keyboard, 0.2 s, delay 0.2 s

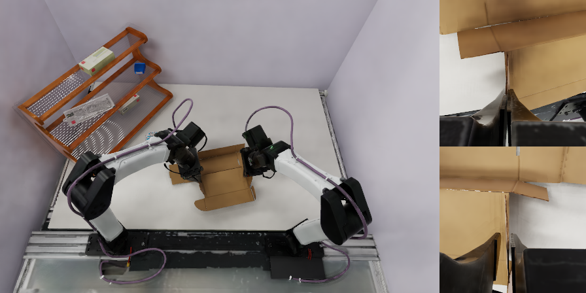R 142 891 430, -22 91 34, 96 14 25, 14. L -35 883 399, 31 94 11, 92 -33 23, 2. Camera 969, 4 85 52, 100 -5 0

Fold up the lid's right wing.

R> l2 x14 L> d1 r1 x2
